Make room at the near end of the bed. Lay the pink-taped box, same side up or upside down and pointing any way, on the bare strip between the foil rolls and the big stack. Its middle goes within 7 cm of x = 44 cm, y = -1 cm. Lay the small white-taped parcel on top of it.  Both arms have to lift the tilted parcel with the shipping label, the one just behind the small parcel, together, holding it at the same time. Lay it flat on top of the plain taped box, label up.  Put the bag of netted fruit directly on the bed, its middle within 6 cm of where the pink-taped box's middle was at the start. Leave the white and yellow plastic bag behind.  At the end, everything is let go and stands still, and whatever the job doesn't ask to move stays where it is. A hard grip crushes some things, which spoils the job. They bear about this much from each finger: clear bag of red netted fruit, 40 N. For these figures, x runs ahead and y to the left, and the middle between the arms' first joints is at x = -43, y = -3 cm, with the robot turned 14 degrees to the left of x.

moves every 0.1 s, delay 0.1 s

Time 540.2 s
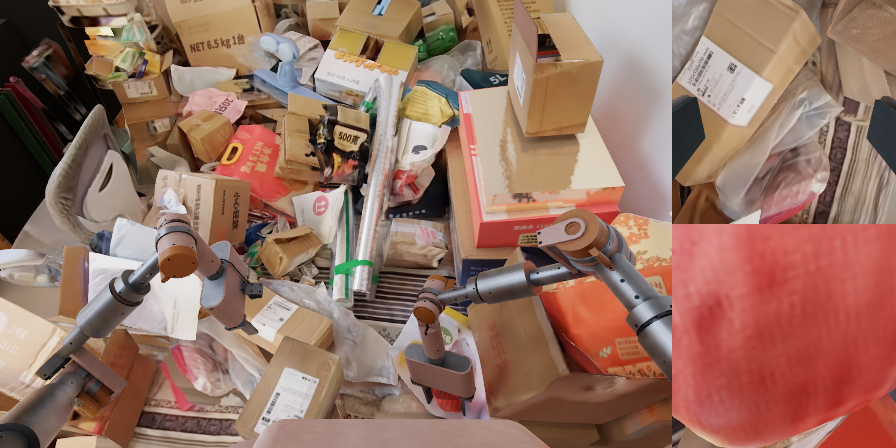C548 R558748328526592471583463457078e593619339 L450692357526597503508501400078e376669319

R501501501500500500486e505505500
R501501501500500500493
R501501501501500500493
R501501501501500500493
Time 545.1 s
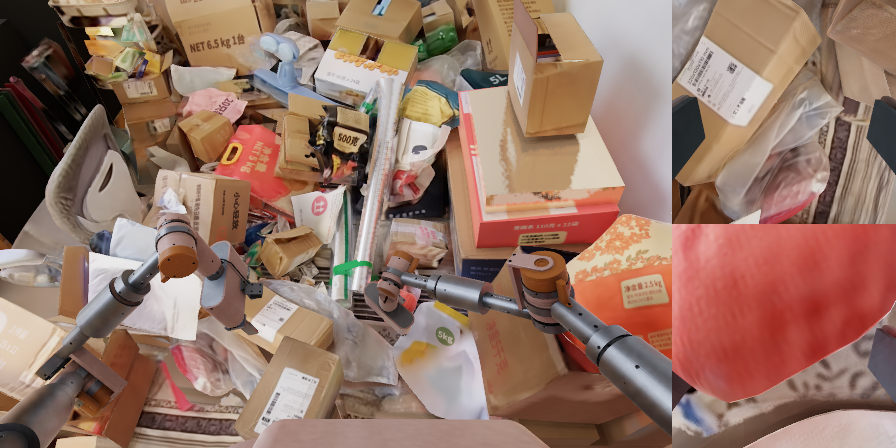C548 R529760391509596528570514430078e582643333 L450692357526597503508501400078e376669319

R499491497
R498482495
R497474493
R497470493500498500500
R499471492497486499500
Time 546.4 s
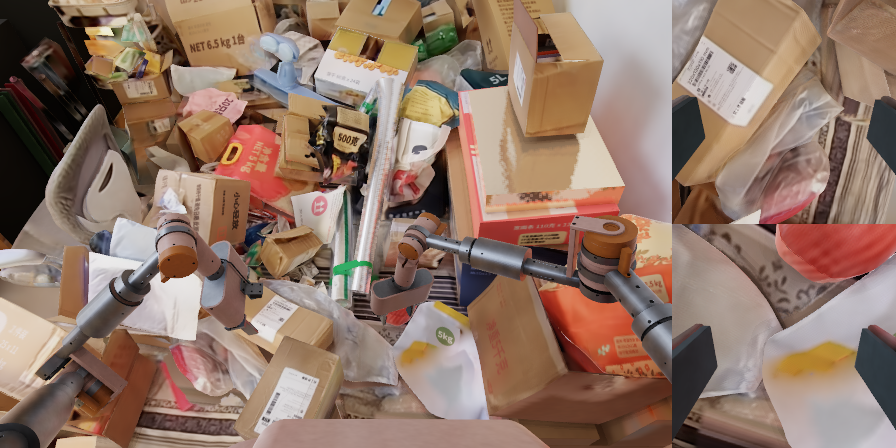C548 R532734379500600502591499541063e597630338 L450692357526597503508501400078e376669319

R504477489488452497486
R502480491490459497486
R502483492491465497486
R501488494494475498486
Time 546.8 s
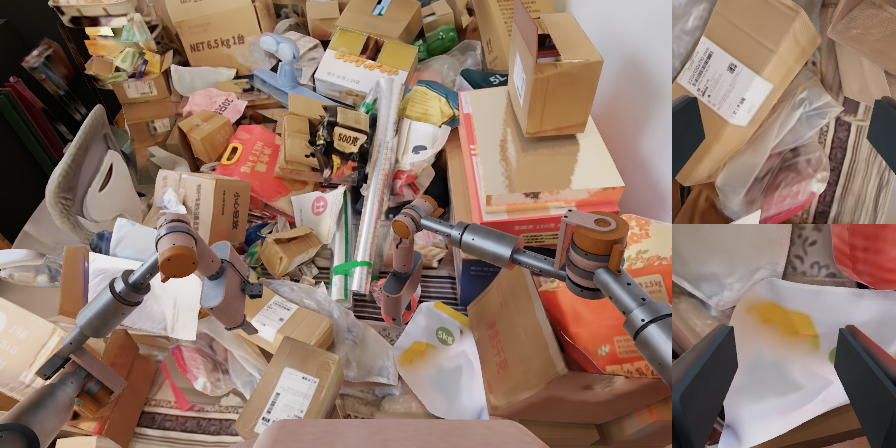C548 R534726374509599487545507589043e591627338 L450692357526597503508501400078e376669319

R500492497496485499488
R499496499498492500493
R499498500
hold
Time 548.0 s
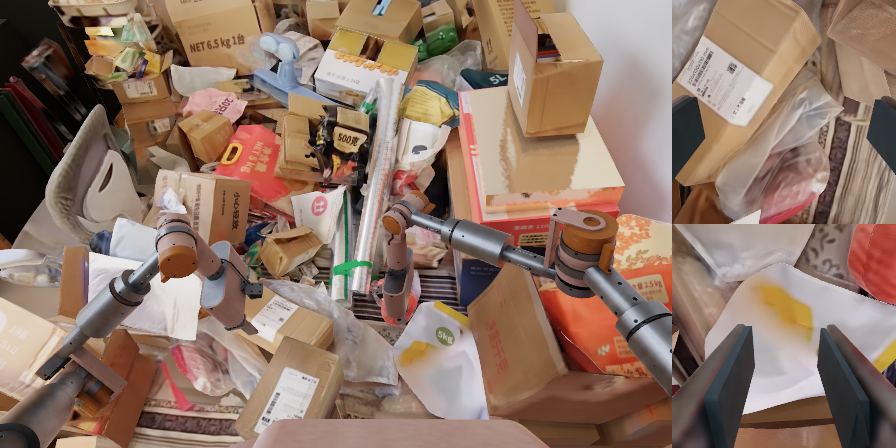C548 R533723372514598487529509595029e587625337 L450692357526597503508501400078e376669319

R493501498506502499500e499494500
R492501498507503499500e499493500
R492501496509503499500e499493500
R490501494509503499500e500492500
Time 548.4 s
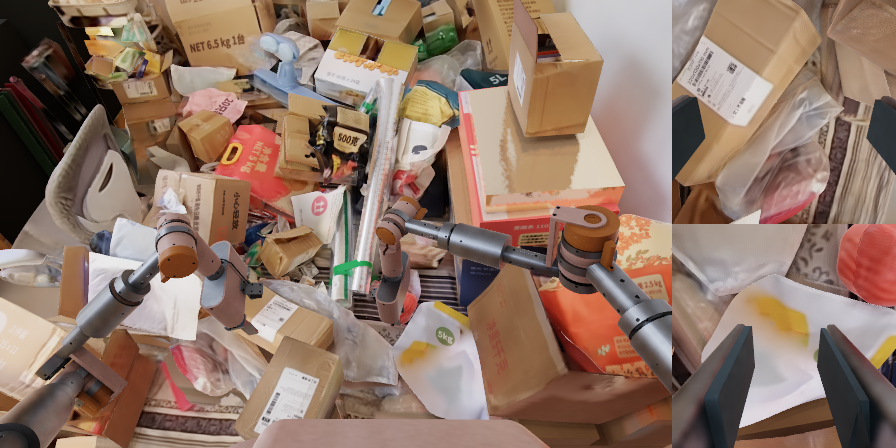C548 R530723372515599498535497594029e587622338 L450692357526597503508501400078e376669319

R490502492509503500500e499491500
R490502490509504501500e500489500
R490502486509504502500e500488500
R491504483509504503500e500488500
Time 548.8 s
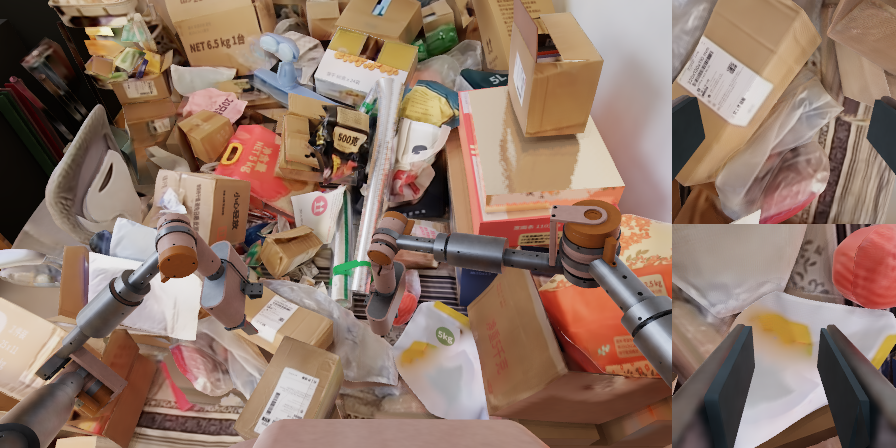C548 R525724368514599510543485589029e587618338 L450692357526597503508501400078e376669319

R492505480508504503500e499488500
R494505476507504504500e499488500
R495506473506504505500e500487500
R498507469505504505500e499487500
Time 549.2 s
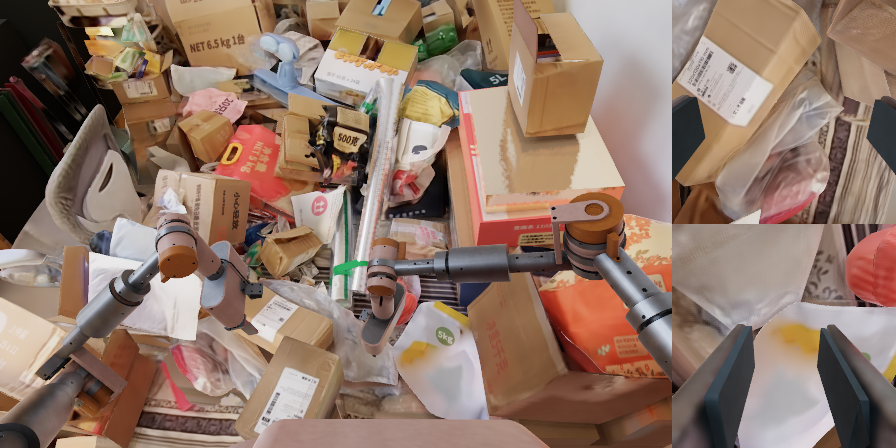C548 R522726360510598518550479584029e587614338 L450692357526597503508501400078e376669319

R501508466504504505500e499487499
R505508462502504505500e499487499
R509508460500504505500e500486499
R512508457499505506500e500486499
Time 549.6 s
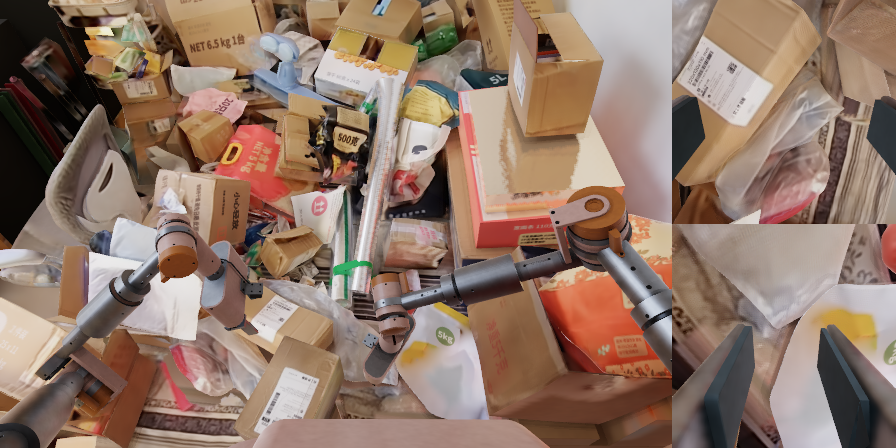C548 R523730343502598522560481578029e587608337 L450692357526597503508501400078e376669319

R516508455498506505500e500486499
R520507454496505504500e499487498
R523506453495505504500e500487498
R526504453494506503500e500487498
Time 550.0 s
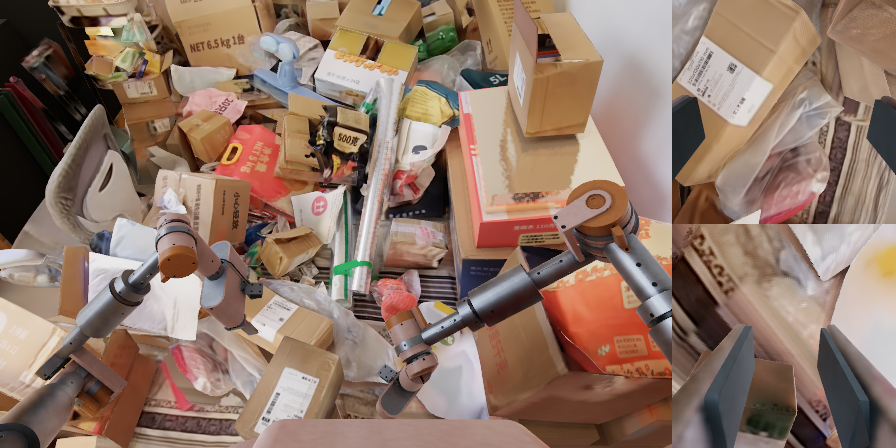C548 R529732327497598518568489572029e587603337 L450692357526597503508501400078e376669319

R529503453493506502500e499488498
R531502454493507501500e499488498
R532500456493507500500e499489498
R532498458493507499500e499490498
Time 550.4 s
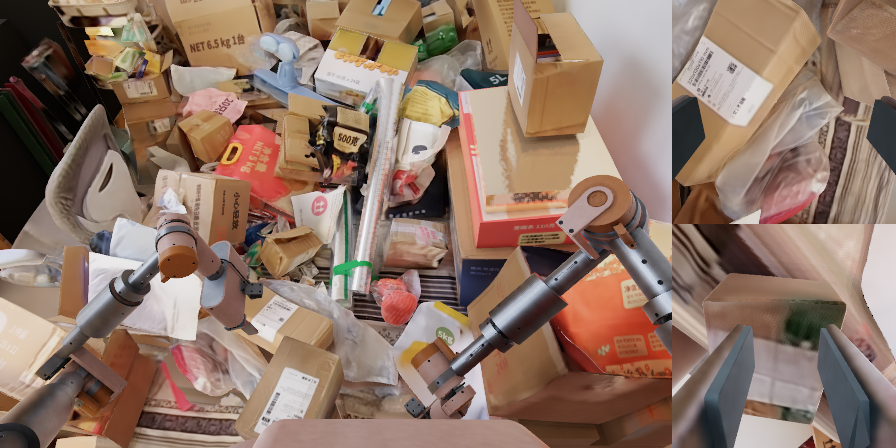C548 R540733307495599509577498564029e587599336 L450692357526597503508501400078e376669319

R532497461493507499500e499490498
R530496463493506499500e500491498
R528495467493505498500e500492498
R525494471494505498500e500493498
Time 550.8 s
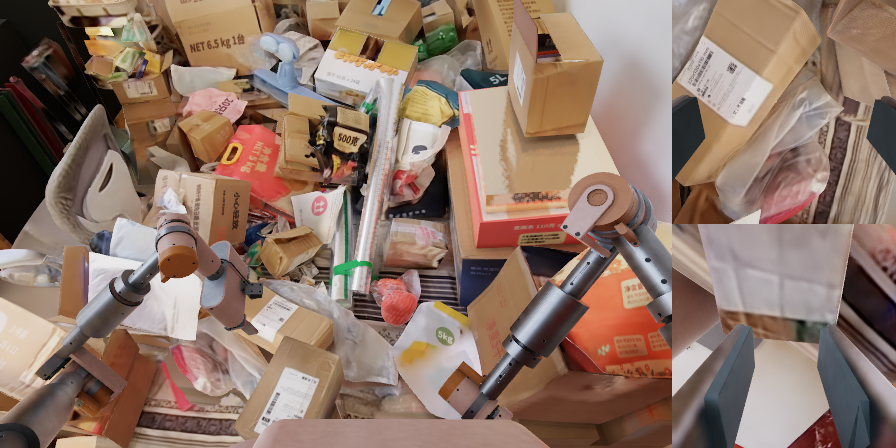C548 R552732291497600499583503555029e586595335 L450692357526597503508501400078e376669319

R522495477495505498500e500494498
R518495481496503499500e500495499
R513496487497502499500e500496499
R507498492e500498499
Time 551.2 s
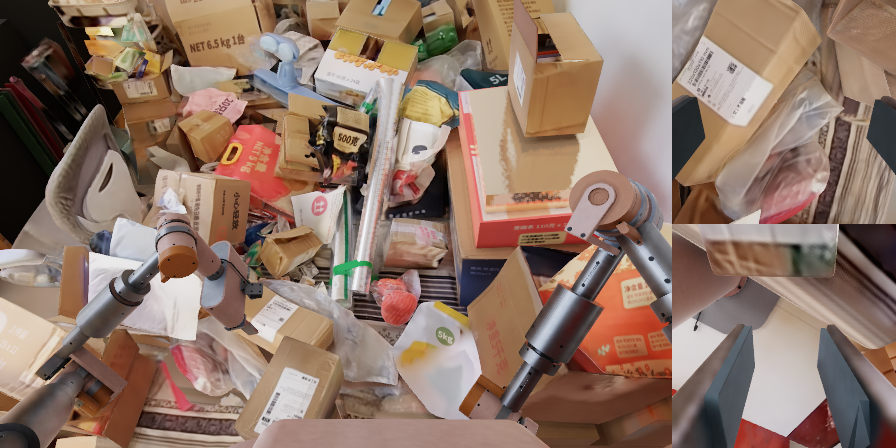C548 R560730281499600492587505550029e586593335 L450692357526597503508501400078e376669319

R503500498e499500500
R501500500
hold
hold
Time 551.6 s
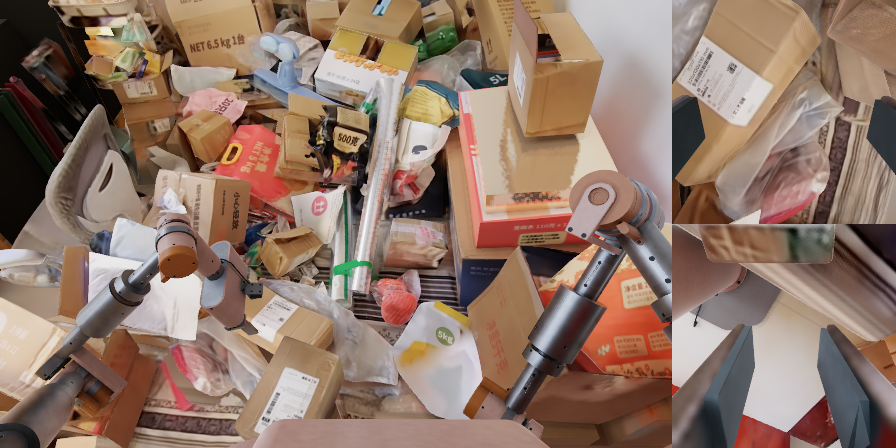C548 R561730281499600492587505549029e586594335 L450692357526597503508501400078e376669319

hold
R500510500
R500520500501501500500
R501532500501501501500e521553513
R502540499501500501500e529565512
R502542498
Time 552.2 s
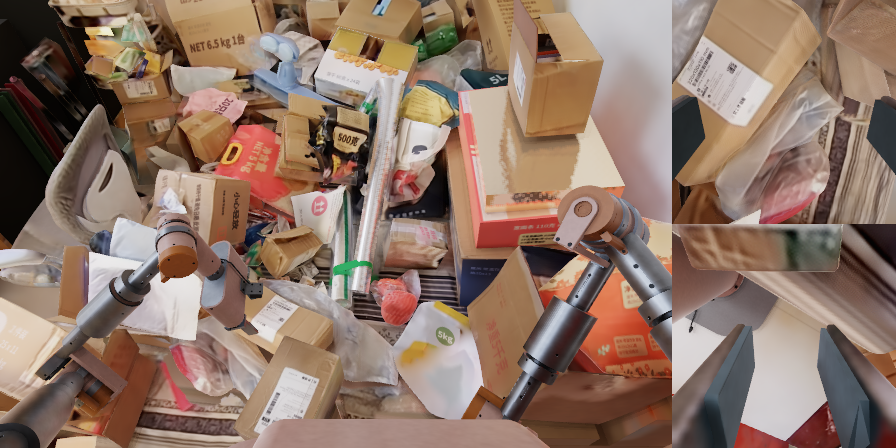C548 R561741282498600494587505549029e590608338 L450692357526597503508501400078e376669319

R501540498501501501500
R500537500e522550499
R500533500e526547497
R498525502
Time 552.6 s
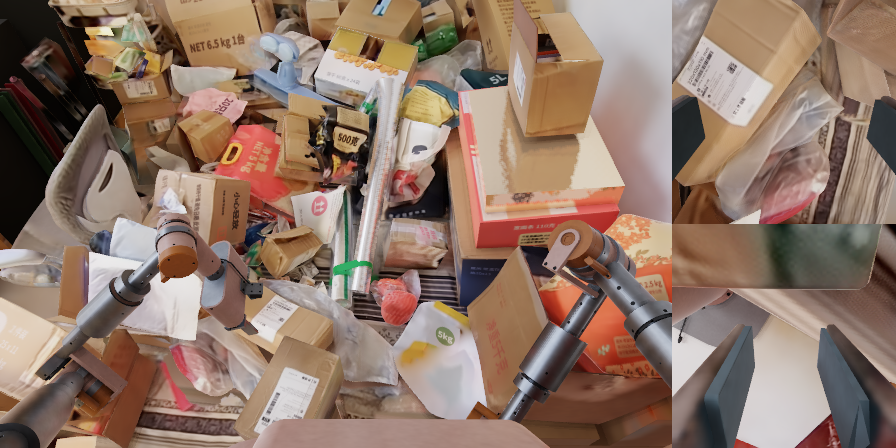C548 R562755282497600495587505550029e596625339 L450692357526597503508501400078e376669319

R497518505
R495507509500499500500e512509498
R494499512500498500500e515504499
R493495512500498500500
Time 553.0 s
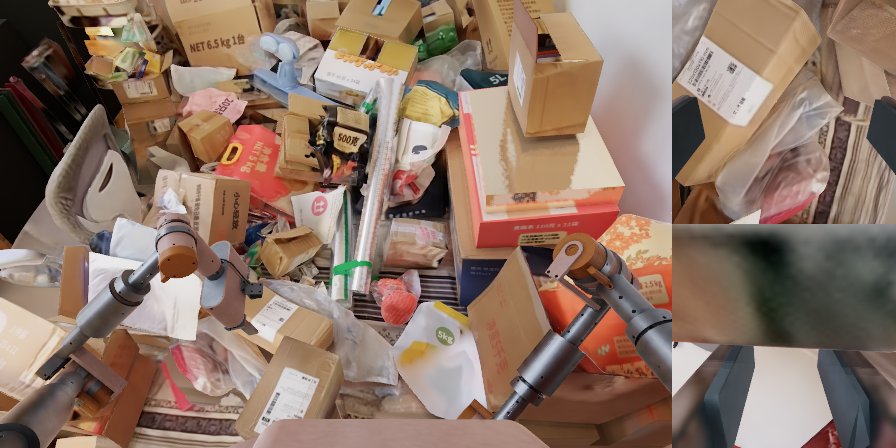C548 R560760285497600495586505551029e601632338 L450692357526597503508501400078e376669319

R494494512500496500500
R495494514500494500500e506492501
R495494516500492500500e509494501
R497497517500489500500
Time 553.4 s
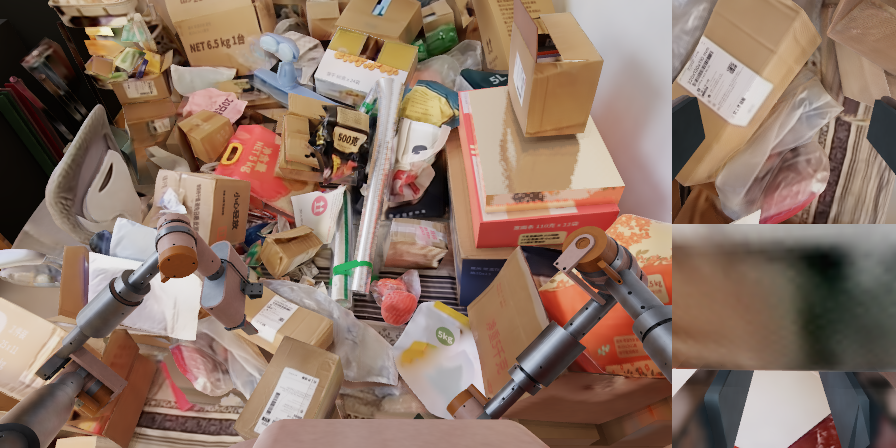C548 R558758290498600494581505559029e603629338 L450692357526597503508501400078e376669319

R500500519500485500500
R500501521501483500500
R500501522501482500500e504493501
R498500521500482500500e507497500
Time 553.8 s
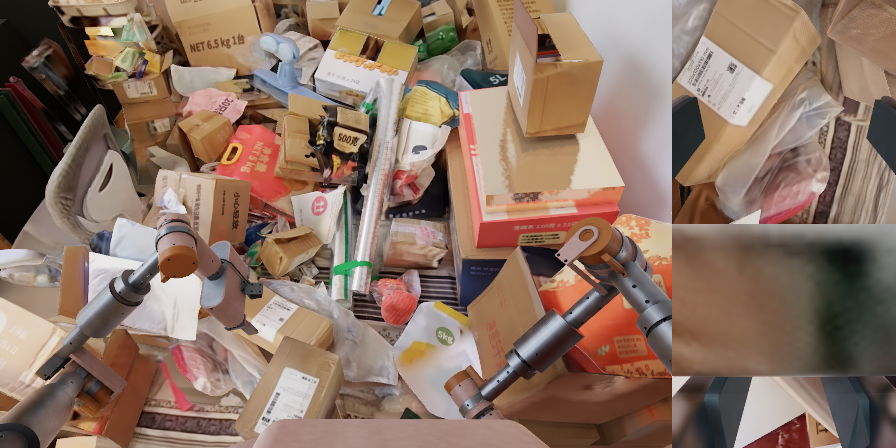C548 R558758298500600494562505579029e602624339 L450692357526597503508501400078e376669319

R496500520500484500500
R496500520501483500500
R494500520501482500500
R493500520500482500500e503502500
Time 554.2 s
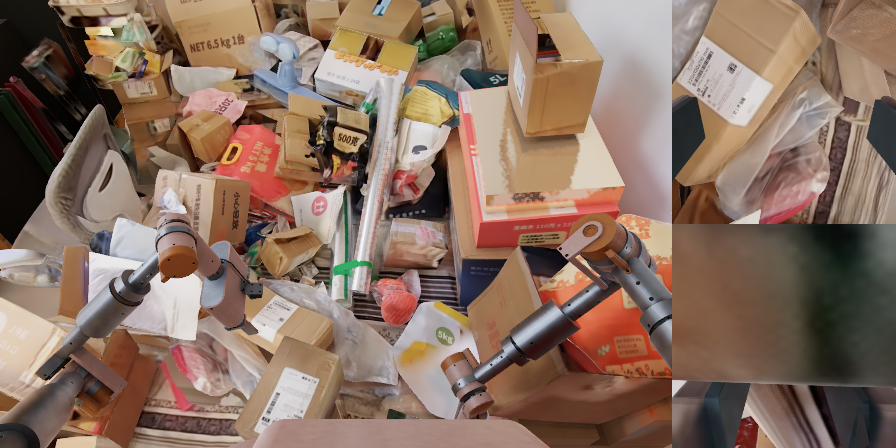C548 R556758305502600494539505592029e602622339 L450692357526597503508501400078e376669319

R491500519500483500500e507506499
R489500518500484500500
R488500516500483500500
R487500516500483500500
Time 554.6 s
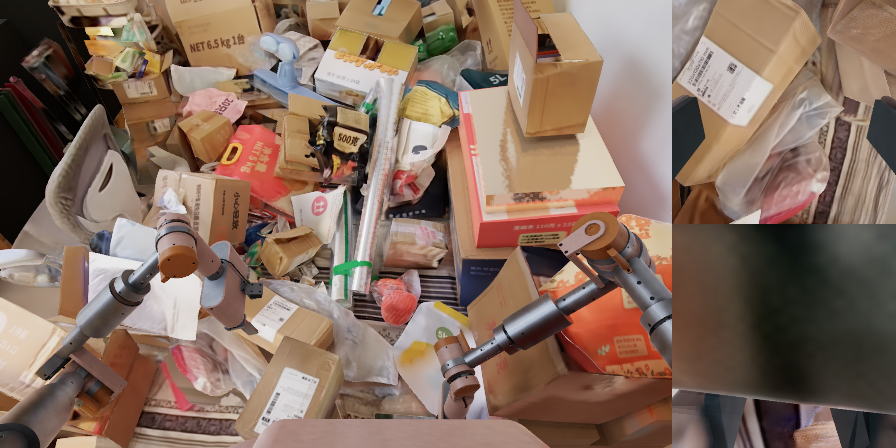C548 R553758313503600495512505599029e602623339 L450692357526597503508501400078e376669319

R486500515500482500500e500509499
R488498514500484500500e505510499
R490496510500487501500
R498486507500493501500
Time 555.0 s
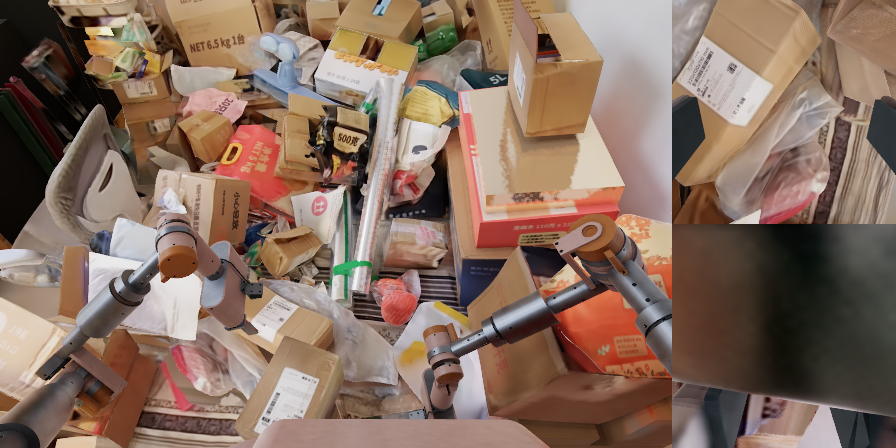C548 R548757319505600496487505599029e601623339 L450692357526597503508501400078e376669319

R505477503
R501468502e515483500
R496464501e513483500
R478474501493499500500
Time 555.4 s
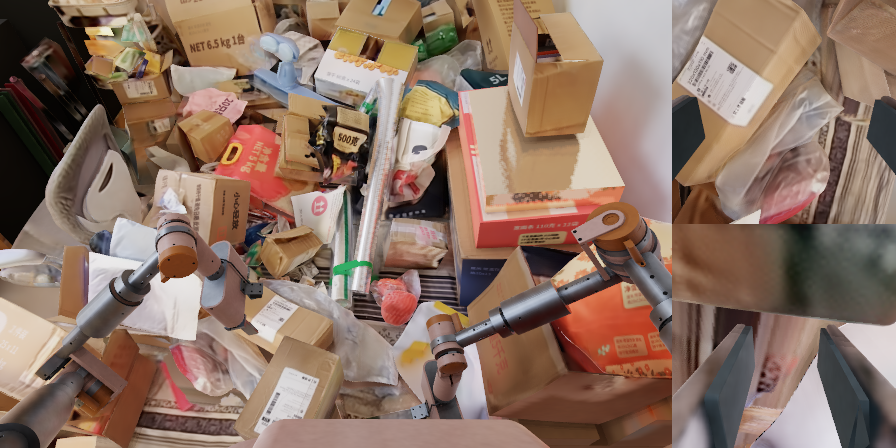C548 R548746319504600495486505599029e603620339 L450692357526597503508501400078e376669319

R465485503487498499500
R457495505485499499500
R455500503484499499500
R464502501487500499500e477536495
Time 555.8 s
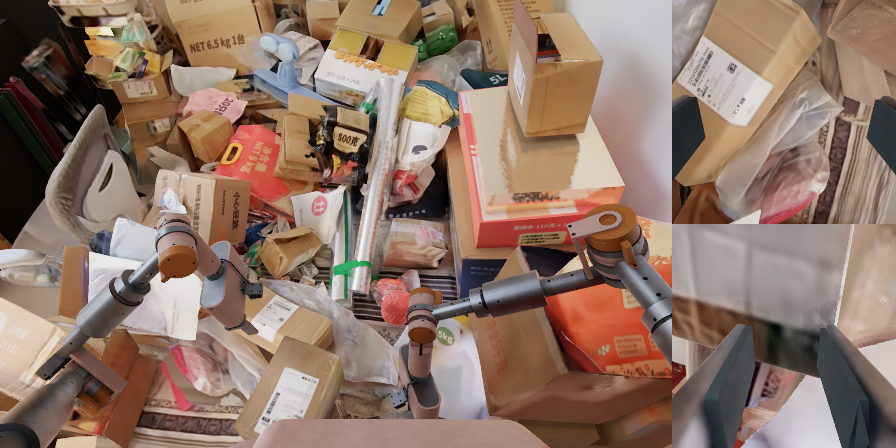C548 R536742321506597479481522596029e600623339 L450692357526597503508501400078e376669319

R472501500490500500500e482531494
R485501499494500500500
R495501501
hold
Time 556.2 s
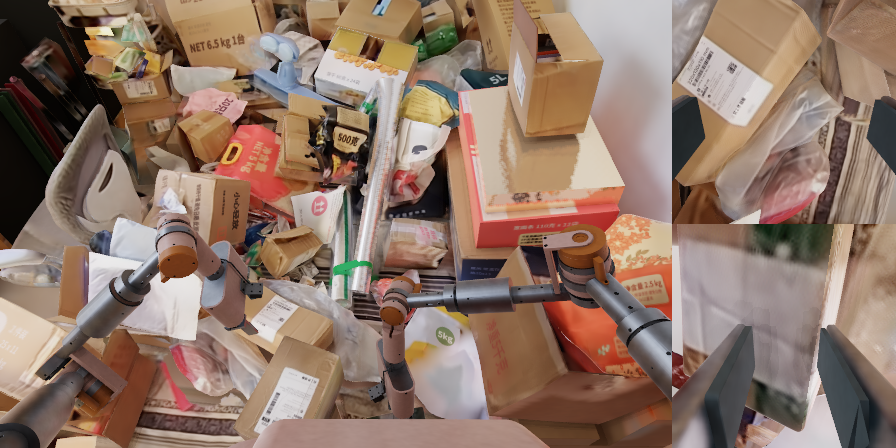C548 R527743321507594467481534592029e593633337 L450692357526597503508501400078e376669319

hold
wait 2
R500505499500501500493
R501510499500503500493
R501512499500503500487
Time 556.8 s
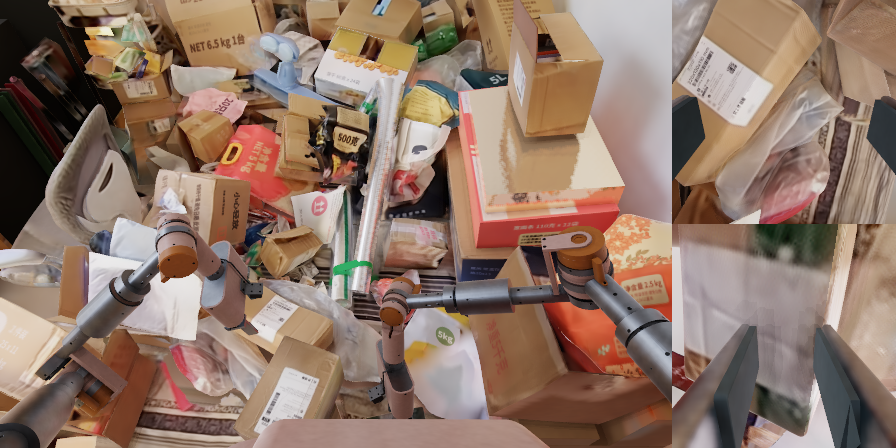C548 R526744321507594467482534592025e593634337 L450692357526597503508501400078e376669319

R501512499500502500489
R500510501500501500495e504516497
R500509501e504517496
R499508502
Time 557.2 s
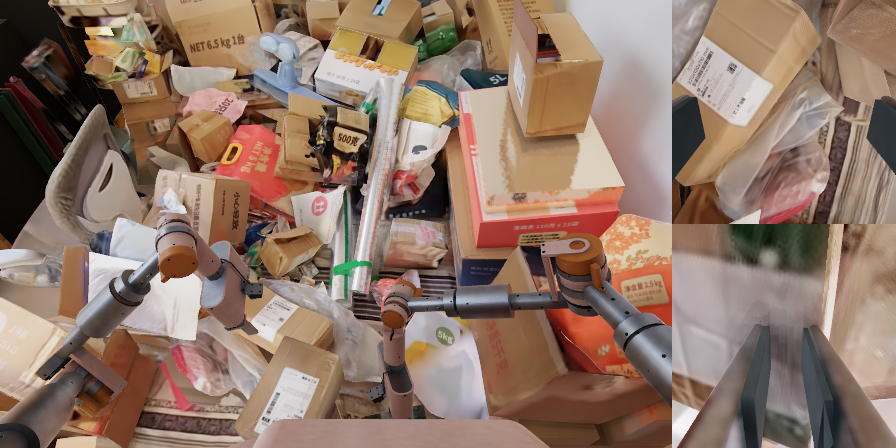C548 R527748322506594468485533593014e593638336 L450692357526597503508501400078e376669319

R498507504
R499506506
R499506507
R499505508e501511497
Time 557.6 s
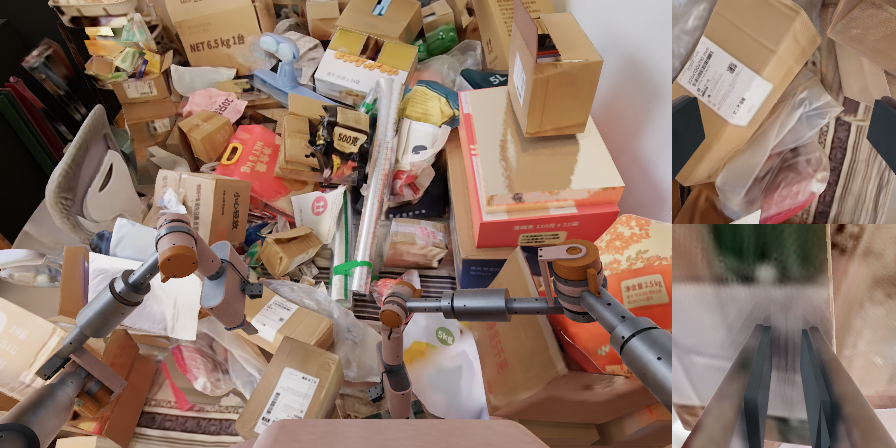C548 R526750324506594466485535593013e593642335 L450692357526597503508501400078e376669319

R499505508e501512496
R497505506
R498505507
R500504504
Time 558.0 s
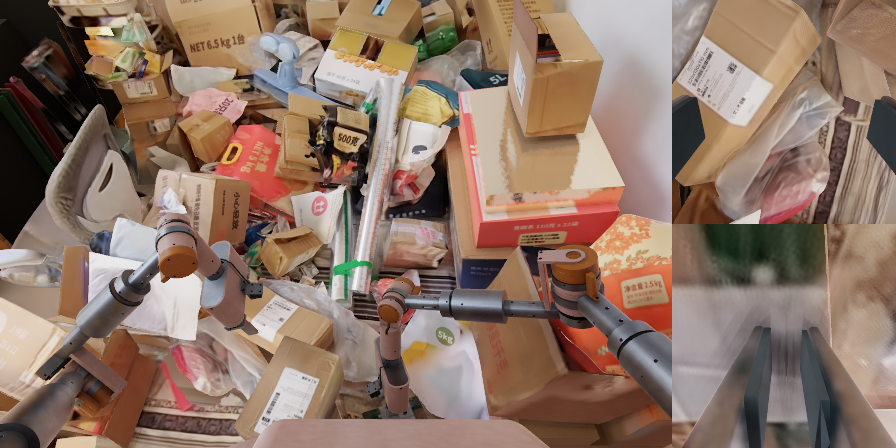C548 R525750326506594466484535592013e593644334 L450692357526597503508501400078e376669319

R500503502
R500503501
R500503501
R500503502
R500503502
R500503501
R500503501
R501503502
R500503501
R500503501
R500503501
R500504501
R500503505
R499503509
